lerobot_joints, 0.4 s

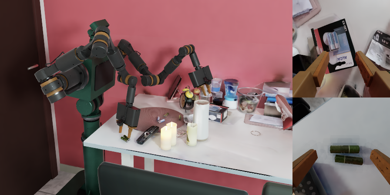R joints 35 90 124 106 123 -46 11, 311 -243 46, -11 -18 -98, -87 49 0, 66. L joints -152 -119 101 -77 13 110 11, 651 204 163, 43 -12 -89, -50 -86 -13, 33. Camera 954 -1676 814, -32 88 -34, 94 34 0
{"right_j1.pos": 34.7, "right_j2.pos": 90.3, "right_j3.pos": 123.8, "right_j4.pos": 105.9, "right_j5.pos": 123.1, "right_j6.pos": -45.6, "right_j7.pos": 11.1, "right_grip.pos": 92, "left_j1.pos": -151.7, "left_j2.pos": -118.7, "left_j3.pos": 100.9, "left_j4.pos": -76.9, "left_j5.pos": 12.8, "left_j6.pos": 110.4, "left_j7.pos": 11.0, "left_grip.pos": 46}

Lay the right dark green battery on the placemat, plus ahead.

{"right_j1.pos": 32.5, "right_j2.pos": 92.4, "right_j3.pos": 122.0, "right_j4.pos": 105.5, "right_j5.pos": 121.8, "right_j6.pos": -42.7, "right_j7.pos": 12.2, "right_grip.pos": 92, "left_j1.pos": -151.4, "left_j2.pos": -118.6, "left_j3.pos": 100.8, "left_j4.pos": -76.9, "left_j5.pos": 13.0, "left_j6.pos": 110.3, "left_j7.pos": 10.7, "left_grip.pos": 44}
